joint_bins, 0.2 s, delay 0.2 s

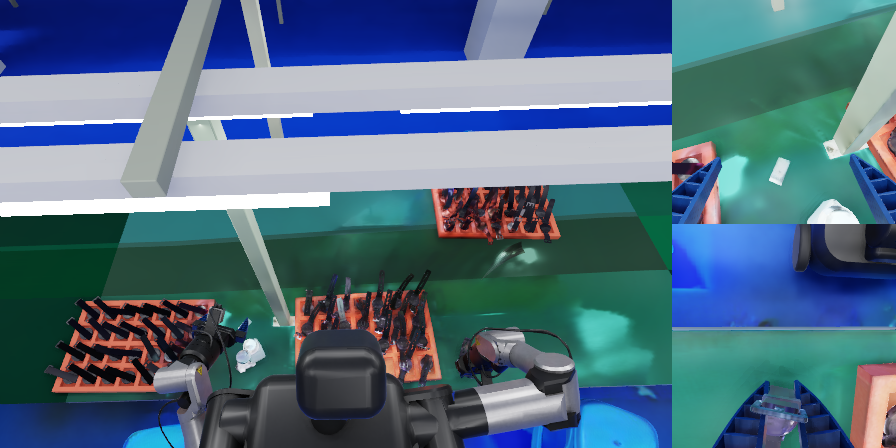R joints -23 -93 65 -98 86 -43 -84, 181 -452 39, -14 9 -99, -4 99 10, 19. L joints 16 15 36 -142 -125 -78 -62, 337 326 234, 78 -20 -59, -27 -96 -3, 102. Camera -85 -31 1409, 55 0 -84, -3 -100 -2

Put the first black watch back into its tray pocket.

124 111 125 100 131 124 151 19 128 128 128 128 128 128 128 255
